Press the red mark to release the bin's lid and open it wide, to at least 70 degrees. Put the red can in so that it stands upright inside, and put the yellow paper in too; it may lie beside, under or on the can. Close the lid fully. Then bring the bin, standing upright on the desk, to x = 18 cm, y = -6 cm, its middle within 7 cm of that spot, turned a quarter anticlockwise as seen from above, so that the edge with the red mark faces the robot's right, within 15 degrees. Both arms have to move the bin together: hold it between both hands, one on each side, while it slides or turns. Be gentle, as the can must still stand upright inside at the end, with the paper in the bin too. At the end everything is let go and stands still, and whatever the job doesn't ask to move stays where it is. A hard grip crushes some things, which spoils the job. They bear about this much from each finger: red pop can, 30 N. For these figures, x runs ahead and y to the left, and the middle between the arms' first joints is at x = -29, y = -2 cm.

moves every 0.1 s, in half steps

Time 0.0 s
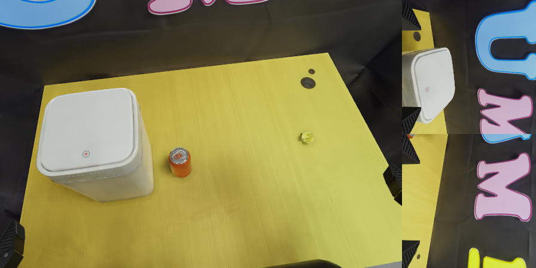C561 R585596299460529587591501541108e615631191 L419599275511529595599499489108e430626152

R507526513496500498500 L513504524496508502476
R513554526491500495500 L527508545492518503476
R500536516494498499500 L523506531492514501480
R498536518494498499495e489506495 L521506530492514501460
R509554527492500497495e485506488 L525508545491518505464
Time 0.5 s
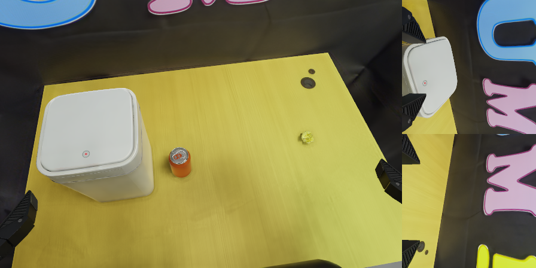C561 R589606305462535586592500540107e614634194 L424600283521535591597501478070e415619156

R503566525488498497495 L532512552489522505473
R503566527488498497494 L532512552488520503460
R505564529488498497500e498490482 L532512554488520503464
R501562526490498499500e506474468 L532514552488522503473
R507572525486498496495 L531522550488520503471
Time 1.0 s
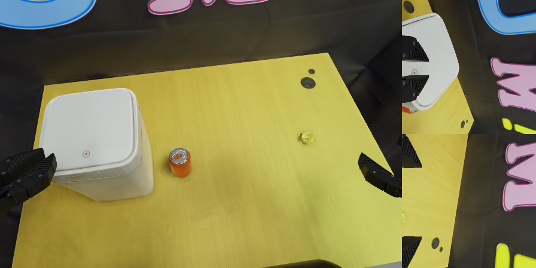C561 R593622312465544583592499540100e614633191 L433603297536544582591501459016e394605171

R505574525486498496500 L531528548490520503479
R505568527488498497500 L531532546489520505488
R505568527488498499495e528476501 L526534535490516503500
R507568529488498497500e534474506 L521534527492512501500
R511570525486500496500 L517532524492512501500
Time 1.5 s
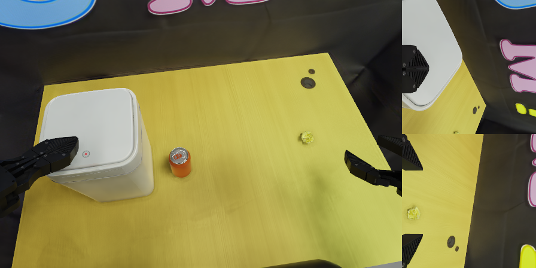C561 R596638320467553578592500540094e619629192 L439610307546552572584501446000e386597184

R509568527488500497495 L513520513494508499500
R511566529488500497500 L504508504
R509566527488498497500
R509562531490498497500
R507564531490500497500
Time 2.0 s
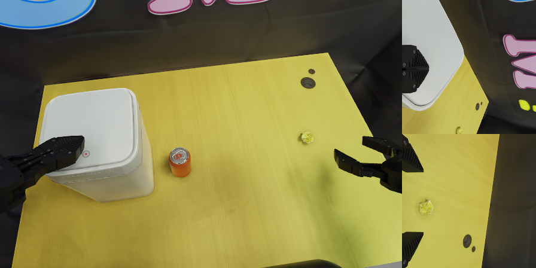C561 R600655327469561573592500539090e625627199 L440612308547553571583500444000e384596187

R507562531490500497500
R500562534492500497495e522494539
R498562538494500497500
R494564534494498497500
R490558537
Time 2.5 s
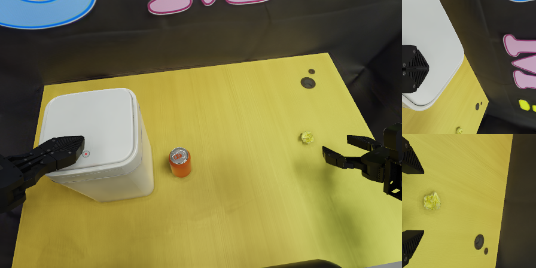C561 R600671336471566569592499539086e629627208 L440612308547553570583500444000e384596187

R486550535
R485542530
R489534525498500500500
R492520515
R494514513
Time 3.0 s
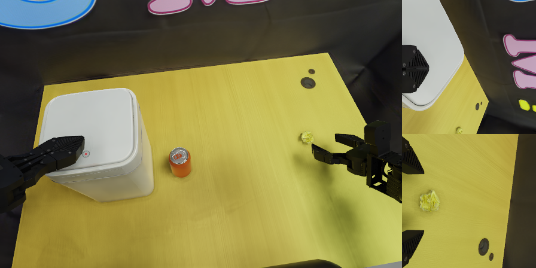C561 R598679342471567568592500539086e628629215 L440612308547553570583500444000e384596187

R494516515
R494516513
R495510511
R497508510
R497508508
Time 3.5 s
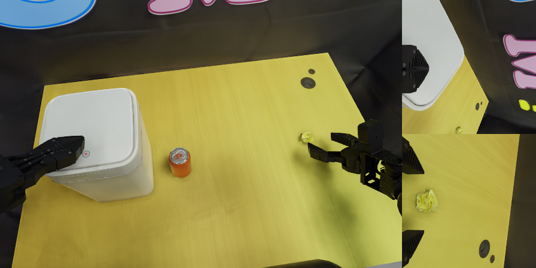C561 R597682345471567568592500539086e628630217 L440612308547553570583500444000e384596187

R497508508
R497508508
R497506508
R499504506
hold
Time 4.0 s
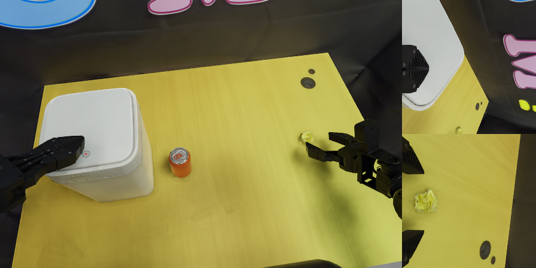C561 R596684346471567568592500539086e627631219 L440612308547553570583500444000e384596186

hold
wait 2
R495512511500500500495 L500516498
R487524523500500500495 L498534496
R485530526500500502490 L503538494
R485528528500500502493 L505530494
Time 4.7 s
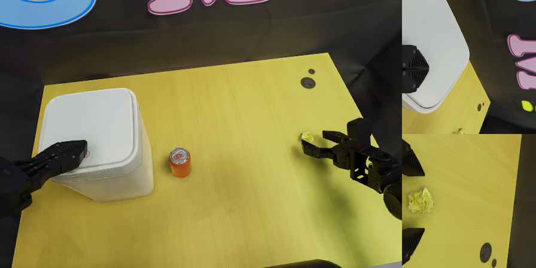C561 R594689350471567568592500539079e626633223 L440617308547553571583500445000e385597184

R485528526500500500490 L502524496
R485528526500500500493 L502524498
R490518517500500500465 L502518498
R495506506500500500468 L502514496
R498502500500500500460 L503484488
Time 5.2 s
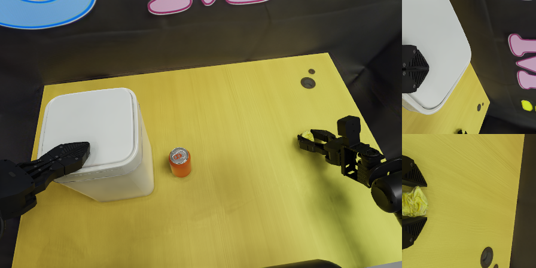C561 R592693354471567568592500539044e625635227 L440619307548552571583499445000e386597184

R500502500500500500461 L504456482
R498502500500500502471 L517444474495504509500
R498504500500500502473 L530448465490508515500
R500504498500500500473 L530454465490508513500
R498478498500500500473 L530460463489508513500
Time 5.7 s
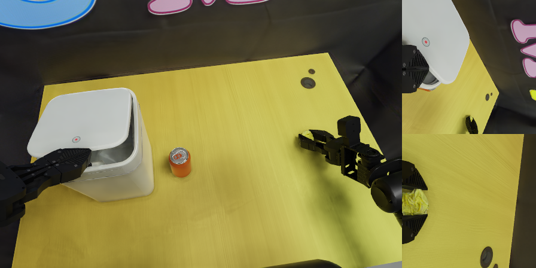C561 R592693354471567568592500539039e625635227 L447609298547562562580498440000e383592191

R498452498 L537464458486510517500
R504442504 L532468465490510515500
R496436502502494498490 L523474474493506511500
R482432496500490500490 L519480478493504509500
R478424498502488500490 L521482478493506509500
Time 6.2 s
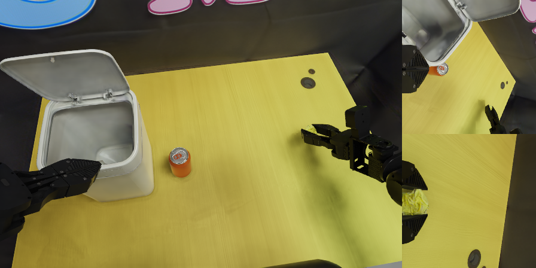C561 R589679353467568566590501544038e628631229 L455603290545573552576500435000e380583203

R488450503502492498490 L511488487495504506500
R474458499502484498490 L502494498
R453458489502474500490
R453456491502474500490
R453462491502474498490
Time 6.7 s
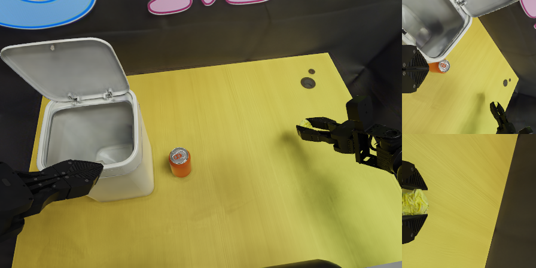C561 R580669351456567559581501559038e632625232 L456602289544574551575500434000e380581206

R445460488502470498490
R453468489502476500490
R455468491502476500490
R443464486500470500490
R455468491502476498490
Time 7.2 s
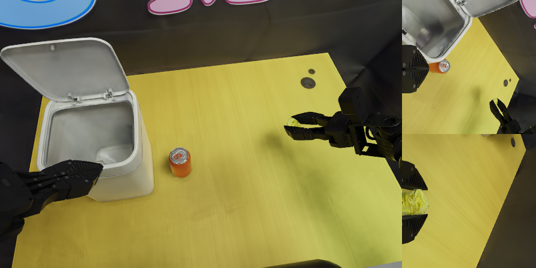C561 R566661347443567547564501577038e636618239 L456602289544574551575500434000e380581206

R460470494502478498490
R459474489500478500490
R466474494502482500490
R472480495500484500490
R482486498500490500490
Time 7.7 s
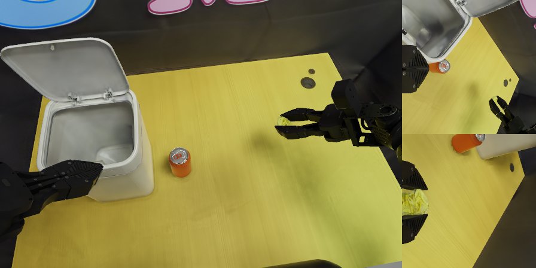C561 R558655345436567537551501586038e637613245 L456602289544574551575500434000e380581206

R486486500502492500490
R484488496502492500490
R488490499500492498490
R488490499500494500490
R492490501502496500490
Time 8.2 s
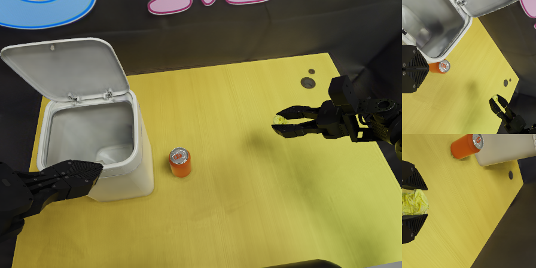C561 R554653344434567534546500589038e638611247 L456602289544574551575500434000e380581206

R492494499500494500490
R492494499
R494492501502496500490
R494494499
R496496500
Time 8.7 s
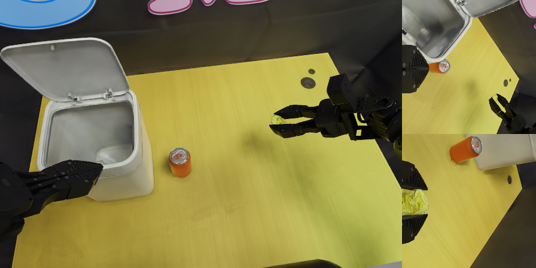C561 R553652343432567532543500590038e637611249 L456602289544574551575500434000e380581206

hold
hold
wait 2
R471500491500496500490
R443502484500492500490
R426502480500488500490
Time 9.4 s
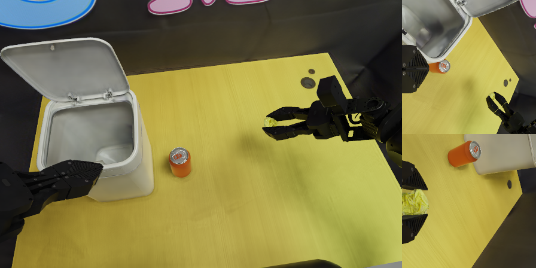C561 R546653341432567529539500592038e635612251 L456602289544574551575500434000e380581206

R426500482500490500490
R428498482502490502490
R428498482502490502490
R428502480500490500490
R426500480500490500490
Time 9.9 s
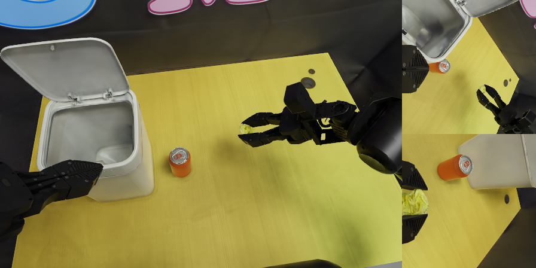C561 R528654336430568523532500595038e628619259 L456602289544574551575500434000e380581206

R426500482502490502490
R426500480502490502490
R428502480500490500490
R426498480500490500490
R426498480500490502490
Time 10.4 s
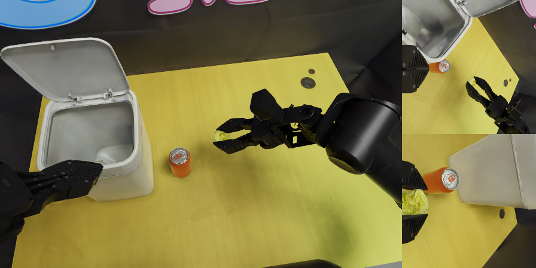C561 R510655331428567518524500597038e617625268 L456602289544574551575500434000e380581206

R428500480500490502490
R430504482500490500490
R428502482500490500490
R430502482500490502490
R436506483500492502490
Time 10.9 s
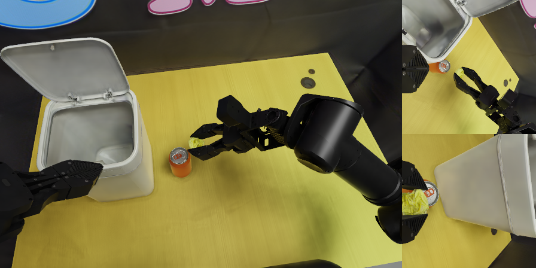C561 R493656327427567512516500599038e606629275 L456602289544574551575500434000e380581206

R445512486500494500490
R453512487500494500490
R463510492
R476504495
R486510498
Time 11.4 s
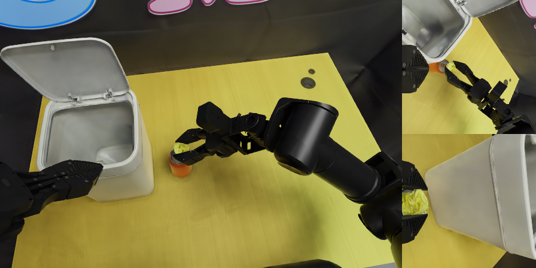C561 R484658324426567509512500599038e599631277 L456602289544574551575500434000e380581206

R492516501
R492518499
R492516497
R492514497
R492512499
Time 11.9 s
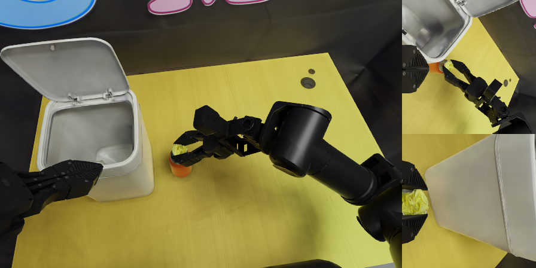C561 R482661324426567510513500599038e598632277 L456602289544574551575500434000e380581206

R494512499e502498502
R494512499
R498510502
R500506502
hold
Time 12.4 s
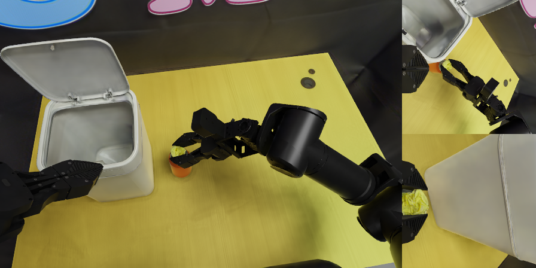C561 R481663324426567509512500599038e598632277 L456602289544574551575500434000e380581206

hold
hold
R500500500500498500538
R500500500500498500538
R500498502500500500540 L509502507498504504514
R500498500500500500536 L518502516495510506508
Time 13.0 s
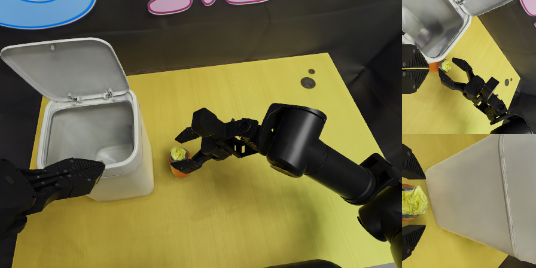C561 R481664324426567509512500599077e599632276 L457602290544575549574501432004e380579209

R496520502501500508523 L524502521495512508512
R492542501502500516514 L524504521493512509508
R498572496498500518505 L528506523493514509516
R497578492498498520500 L531504528493516509513
R501576494498500518494 L533504526493516511519
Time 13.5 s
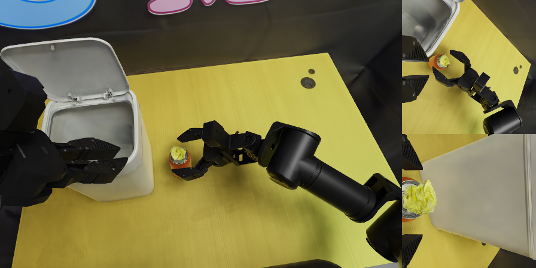C561 R479674326416554511512499599095e602637267 L465602296542582539564504423023e383571226

R501572492498500514494 L533504528493516511514
R501562492499500510486 L531504528493516511519
R499554492499498508488 L533504528493514511513e534456556
R499532494497498506486 L533502528493514511518e537454550
R499516494498500502486 L531502530493516511513
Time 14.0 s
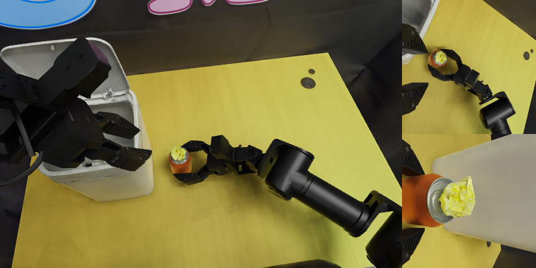C561 R480686325413547511512500599078e602641261 L473604303538588528552505414048e392561243

R496502496500500500486 L531502528493516511519
R496500498500498500486 L535504526493516511514e543464545
R496498496500498502486 L535502528493516511519e546458535
R496500498500500502486 L531504530493514511513
R498502498500500500486 L535510530493514511517
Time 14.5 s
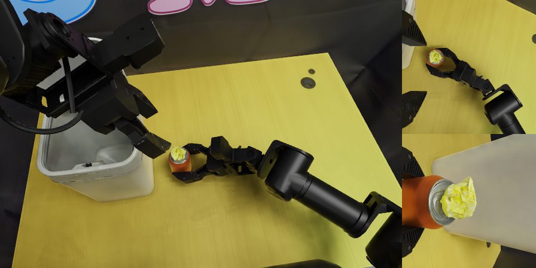C561 R479686325412547511512500599066e603641261 L481605311531593517538504408073e404553255

R498500498500500500493 L537516532493516511512
R510474501500500500493 L537522532493516509515e554460524
R522448502500498500493 L534524534493514509511e556458518
R527428509 L520524536497508510509
R523424509502496500490 L519528528497504506505
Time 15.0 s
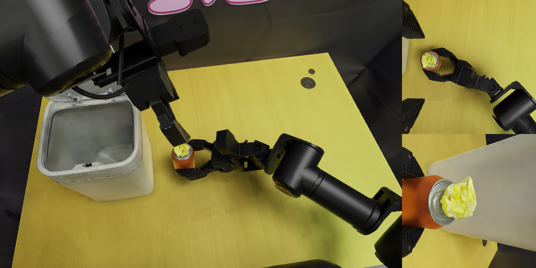C561 R483677325412548509511501599066e606638262 L490610319525596508526501404091e417547263

R519428506502494500490 L518526522498504504500
R519428506502494500490e515484510 L518526518498504504500e529492513
R519424506502492502490e513484511 L516524518498504504500e527492511
R517424506502492502490 L510520521
R517428508502492500490 L510520517500502502500
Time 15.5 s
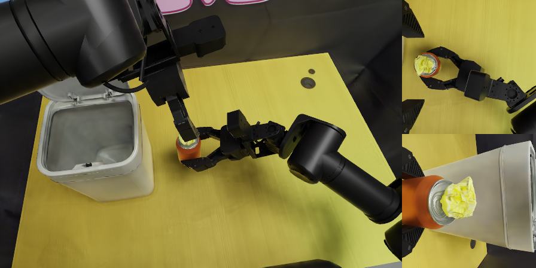C561 R487660325412547503504502600066e610633266 L495616323523597506523501403092e423546267

R513424506504492500490 L510522515
R513434508504494500490 L511518513498502502500
R509432505 L505510509
R508432503502498500490 L500504502
R504446504
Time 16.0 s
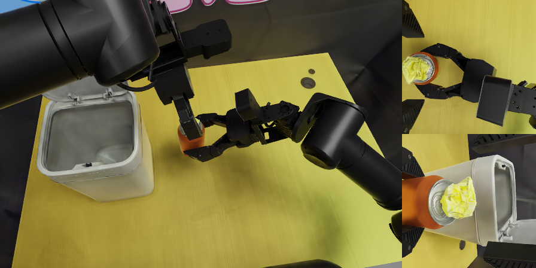C561 R490644325412547500500501600066e612628271 L496619325522598505522500402092e426547269

R504456504
R502458502
R502456504
R500470504
R498474502
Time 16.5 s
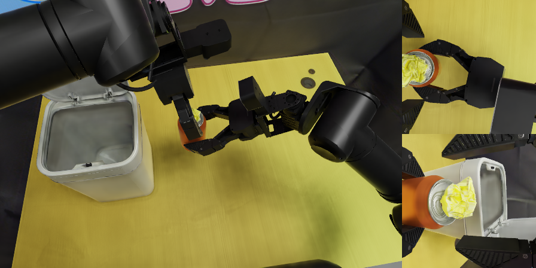C561 R490637325412548500500500600066e612625273 L496619325522598505522500402092e426548269

R498476500
R498476502
R500480502
R500482502
R498482502e492504503
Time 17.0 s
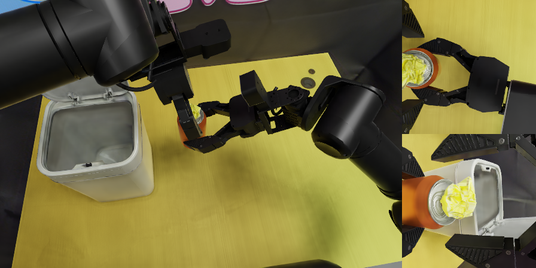C561 R490633325412548500500500600066e611624275 L496619325522598505522500402092e426548269

R498482502e492504503
R498482500
R500488500
R498490500
R498494498
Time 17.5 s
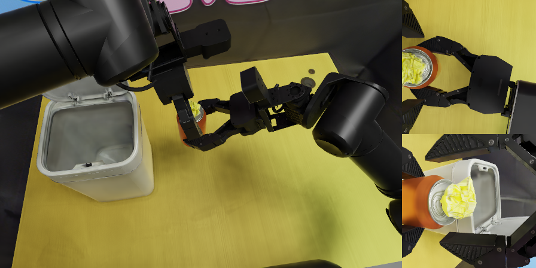C561 R490631325412548500500500600066e610625275 L496619325522598505522500402092e426548269

R498494498
R500496500
R500496500
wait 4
L500500502500500500493
L498500502500500500493
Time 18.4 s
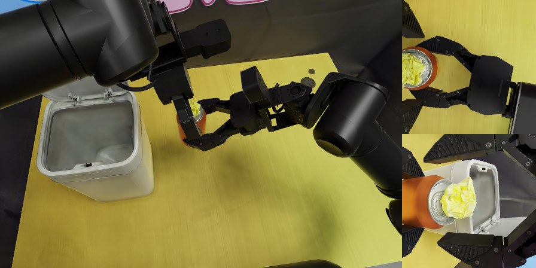C561 R490630325412547500500500600066e610625275 L496619325522598505522500402090e426548269

L498500500500500500486
L500500500500500500486
L500502500500500500486
L500502500500500500486
L500502500500500500486
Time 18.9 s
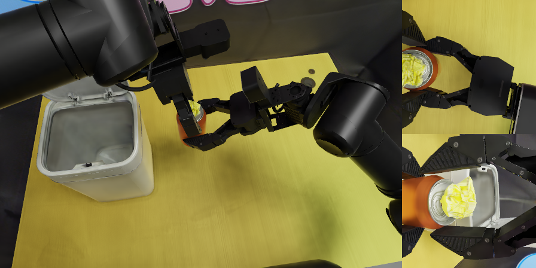C561 R490630325412547500500500600066e610625275 L496619325522598505522500402069e425548269

L500502500500500500486
L500502500500500500486
L500502500500500500486
R500500500500498500525 L500502500500500500493
R500500500500498500525 L500502500500500500493
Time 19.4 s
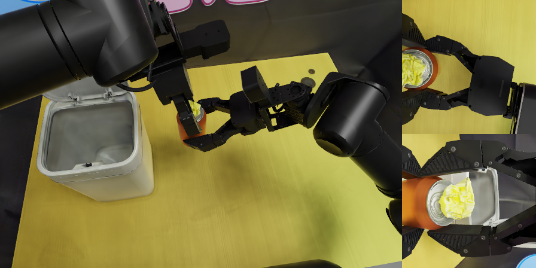C561 R490630325412547499499500600075e610624275 L496619325522598505522500402065e426547269

R500502502500500500531 L500500500500500500493
R500506502500500500519
R528494501500500500510 L498472500
R556482500 L496444500
R550480506 L497450506
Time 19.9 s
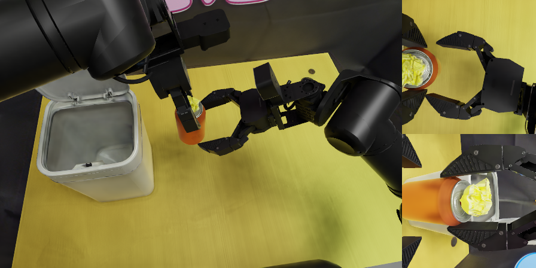C561 R496628325412547499499500600100e615622273 L495613325522597504522499402065e426545267

R544480517500500502493 L486454500
R550474524499498506493 L473448493
R562470539499502506491 L466436496502496498490
R538484524500502502494 L480462498
R520486540501500506486 L468476494
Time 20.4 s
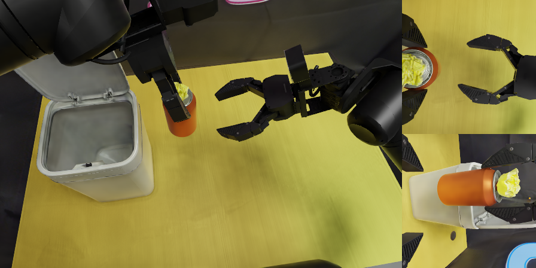C561 R507622331410544498498500600091e620619271 L490603324522597505523500403065e423540262

R514480556501496512486 L447476488500496500490
R516480572499498512486 L437470487502494500490
R507486547499500508486 L461482490
R505484547499500508486 L461486490500496500490
R508480557499496512486 L447486488
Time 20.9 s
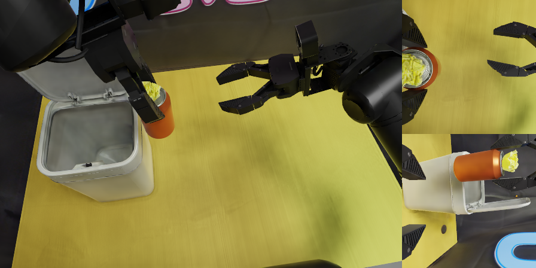C561 R510618345407535496496501600068e615619276 L477598321522597506526500404065e415539255

R510478572501498512486 L435480489502496500490
R505486549501500508486 L459488491
R504488537499498508486 L457492491
R506488539499496508486 L439494489
R505486547499498508486 L429492490
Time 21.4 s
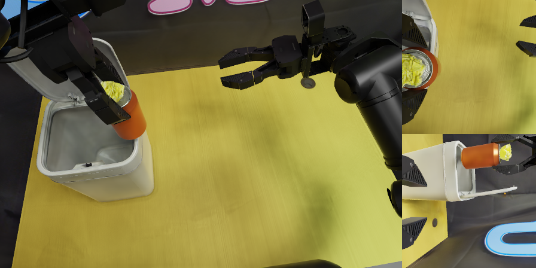C561 R512615357404528494494501600047e608618282 L462595318522597507528500404065e407540247

R501490528502500504486 L433496488
R499496510502500502486 L439498489
R498498500500500500490 L449498492
R498500500500500500494 L460498494
L476498495
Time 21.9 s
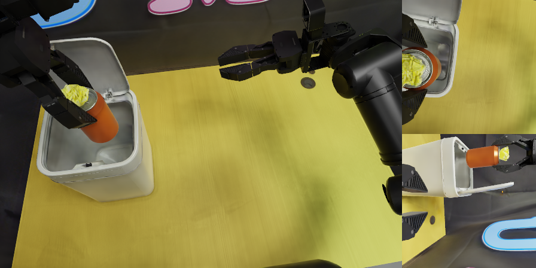C561 R512614360404526494494500600031e606617284 L449595316522597507528500404065e400543240

L480498498
L478496498
L480498498
L484496498
L486496498
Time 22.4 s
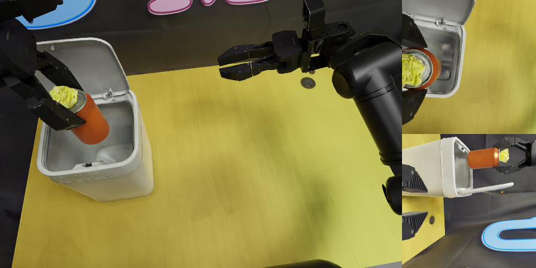C561 R512614360404526494494500600031e606617284 L444595316522597506527500404065e398544238

L488496499
L488498499
L488496499
L490496499
L494496501
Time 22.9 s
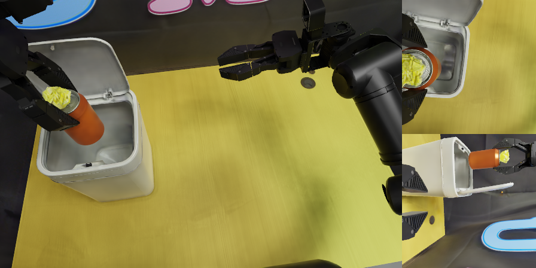C561 R512614360404526494494500600031e606617284 L442595315522597506528500404065e397545237

L496498502e505490494
Le505490494
L498496502
hold
hold
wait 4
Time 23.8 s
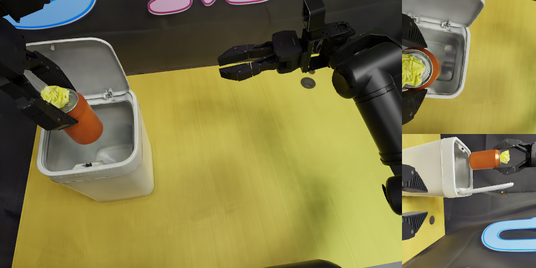C561 R512614360404526494494500600031e606617284 L441595315522597507528500404065e397544236

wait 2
R500500500500500500493 L498530502
R500500500500500500493 L498560504
R500500500500500500486 L498554498
R500500500500500500486 L500554500
R500500500500500500487 L500564504
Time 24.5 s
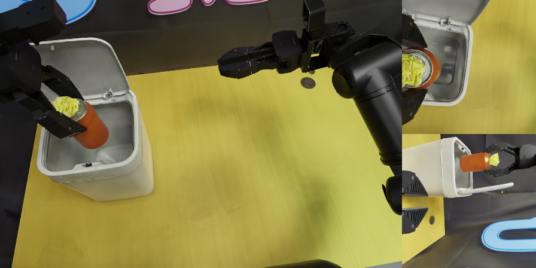C561 R512614360404526494494500600016e606617284 L441606317522597508528502404065e395548237

R500500500500500500489 L500566500
R500500500500500500491 L500566502
R500500500500500500493 L499572506
L498556500
L498556502
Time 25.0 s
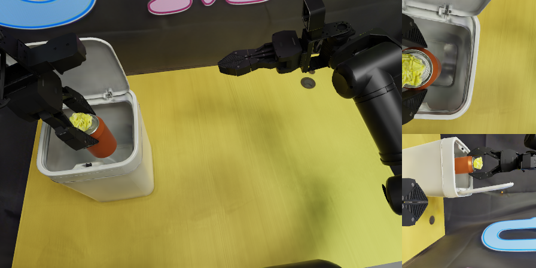C561 R512614360404526494494500600000e606617284 L441621319522597507528501404065e393554240

L499566510
L498550502
L498546504
L498556514
L497574512
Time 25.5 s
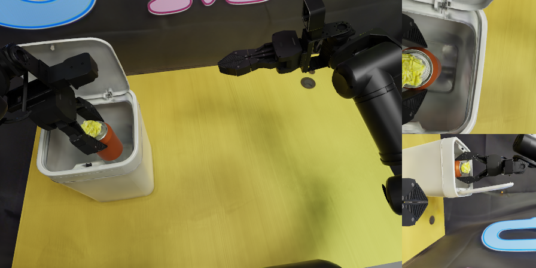C561 R512614360404526494494500600000e606617284 L440634322522597508528501404065e393558243

L497578508
L498548500
L500548496
L502562500
L503550494
